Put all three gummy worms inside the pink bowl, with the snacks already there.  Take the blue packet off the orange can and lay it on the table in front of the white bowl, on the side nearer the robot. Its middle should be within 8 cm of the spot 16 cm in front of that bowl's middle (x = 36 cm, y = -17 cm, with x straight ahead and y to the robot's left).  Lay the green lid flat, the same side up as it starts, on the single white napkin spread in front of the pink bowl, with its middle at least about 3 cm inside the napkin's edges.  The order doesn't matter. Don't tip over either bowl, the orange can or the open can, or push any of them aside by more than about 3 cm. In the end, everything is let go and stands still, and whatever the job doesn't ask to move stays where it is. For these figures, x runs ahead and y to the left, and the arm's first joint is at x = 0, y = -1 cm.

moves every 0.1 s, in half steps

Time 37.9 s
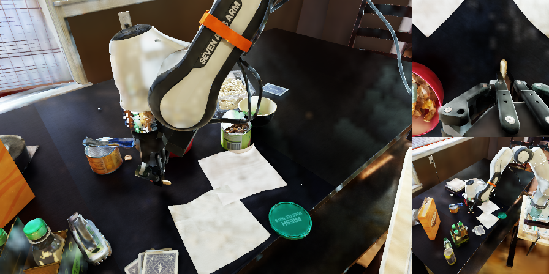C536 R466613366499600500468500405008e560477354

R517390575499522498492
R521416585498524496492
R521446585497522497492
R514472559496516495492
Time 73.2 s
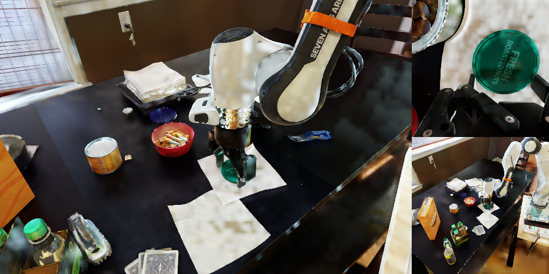C536 R509621372500600500556500417081e580465360

R504498498500500500507
R504498498500500500507
R502496499
R502496499
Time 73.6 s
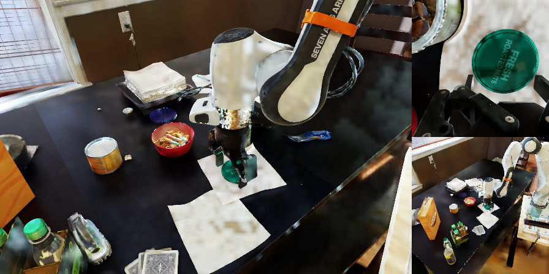C536 R509621372500600500556500417088e580465360

hold
hold
hold
hold
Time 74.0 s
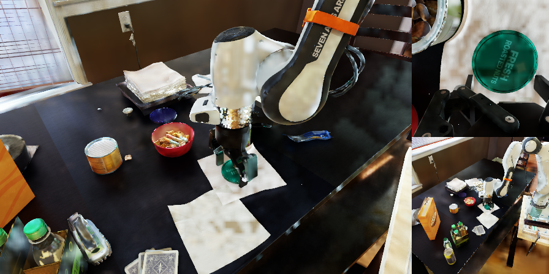C536 R510620372500600500556500417088e580465360

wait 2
R494478496
R491454493
R488412492
R495380493
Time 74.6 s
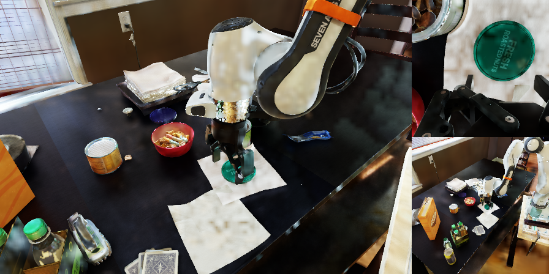C536 R506614371498600499554500416088e583462357

R504358498500496496500
R513348501502494495500
R519390503502494495500
R520434502503494497500
